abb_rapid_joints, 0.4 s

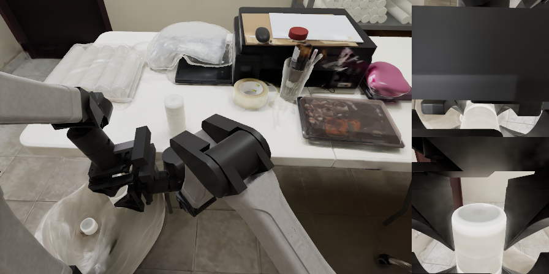R joints 43 149 66 75 -55 -6, 274 236 -59, -14 99 -8, 99 14 -2, 51. L joints 7 99 56 -47 13 88, 275 242 -3, 2 -23 -97, -99 -16 2, 52. Camera -19 -16 514, 67 5 -74, 7 -100 -1
T_ROB_R: MoveAbsJ [42.8,149.0,65.6,75.3,-55.1,-5.7], vmax, fine, tool0;
T_ROB_R: g_MoveTo 51.2;
T_ROB_L: MoveAbsJ [6.8,99.3,55.9,-47.0,13.1,87.6], vmax, fine, tool0;
T_ROB_L: g_MoveTo 51.6;

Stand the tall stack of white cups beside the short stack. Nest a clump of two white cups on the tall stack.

T_ROB_R: g_MoveTo 48.2;
T_ROB_L: MoveAbsJ [6.6,101.3,55.5,-45.1,13.1,87.5], vmax, fine, tool0;
T_ROB_L: g_MoveTo 47.7;
